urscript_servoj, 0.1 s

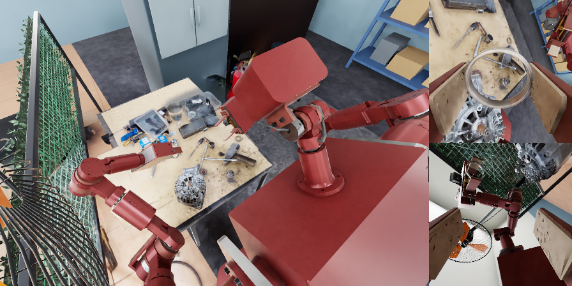R joints -20 77 77 -65 104 98 48, 429 -100 241, -23 97 -7, -69 -21 -69, 58. L joints 1 105 66 81 -28 -119 -166, 457 102 238, 13 -78 -62, -44 -60 67, 44. Camera 54 220 851, 46 -35 -81, -60 -80 0
servoj([-0.3457, 1.3489, 1.3506, -1.1318, 1.8102, 1.7051, 0.8370]) # right
rq_move(54) # right
servoj([0.0169, 1.8304, 1.1467, 1.4095, -0.4892, -2.0768, -2.8914]) # left
rq_move(102) # left

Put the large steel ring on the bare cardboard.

servoj([-0.1845, 1.2922, 1.2671, -1.0520, 1.6838, 1.7959, 0.7380]) # right
rq_move(57) # right
servoj([-0.0643, 1.7832, 1.2086, 1.3432, -0.2488, -2.0805, -2.8690]) # left
rq_move(255) # left
